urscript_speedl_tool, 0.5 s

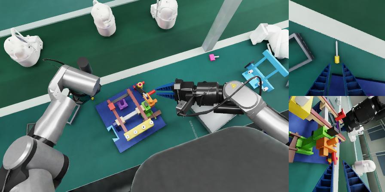R 58 744 283, -91 38 17, -28 -85 45, 19. L -241 840 291, -14 98 15, 74 0 67, 26. Camera 878, 0 94 33, 100 0 0

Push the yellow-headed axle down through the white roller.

speedl(in_tool([0.000, 0.000, 0.000, 0.00, 0.00, 0.00]), a=5) # right
rq_move(207) # right
speedl(in_tool([0.000, 0.000, 0.034, 0.00, -0.02, 0.00]), a=5) # left
rq_move(186) # left
